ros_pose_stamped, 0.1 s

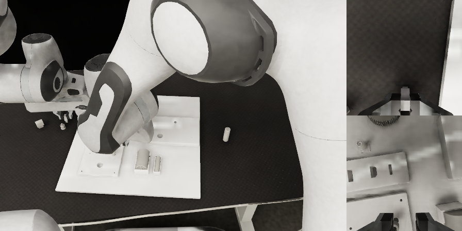R 423 113 57, 5 -1 -100, -28 -96 -1, 25. L 565 293 25, 0 0 -100, 0 -100 0, 9. Camera -122 3 726, 69 -5 -73, -7 -100 0
right_pose: {position: {x: 0.4228, y: 0.1131, z: 0.0569}, orientation: {x: 0.990, y: -0.142, z: 0.024, w: 0.000}}
right_gripper: {position: 0.0248}
left_pose: {position: {x: 0.5647, y: 0.2932, z: 0.0246}, orientation: {x: -1.000, y: 0.001, z: -0.001, w: 0.000}}
left_gripper: {position: 0.0089}

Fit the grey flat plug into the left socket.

right_pose: {position: {x: 0.4178, y: 0.0594, z: 0.0758}, orientation: {x: 0.991, y: -0.133, z: 0.015, w: 0.002}}
left_pose: {position: {x: 0.5622, y: 0.2897, z: 0.0382}, orientation: {x: -1.000, y: -0.003, z: -0.001, w: 0.000}}
left_gripper: {position: 0.0000}
